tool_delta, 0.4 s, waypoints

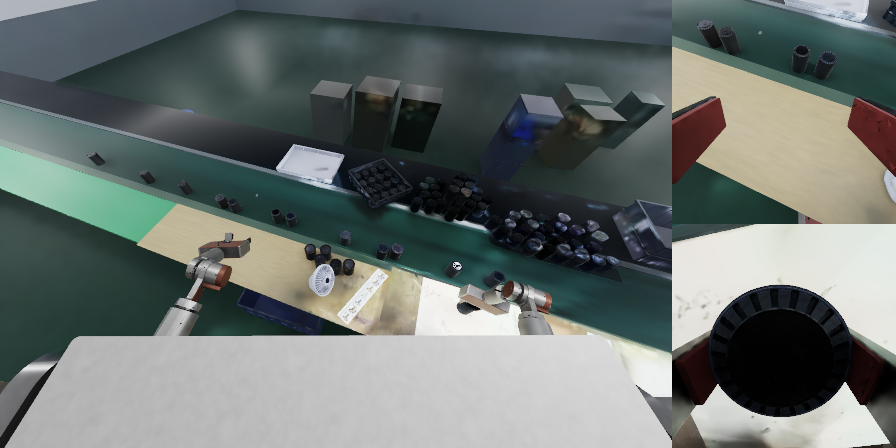R 598 1003 282, 7 99 12, 87 0 -49, 61. L -420 804 493, -1 68 74, 100 -2 3, 84. Base. Camera 1097, 0 81 59, 100 0 0

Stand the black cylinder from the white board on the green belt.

R500500496500499499459 L500500500500500500500 B500500500
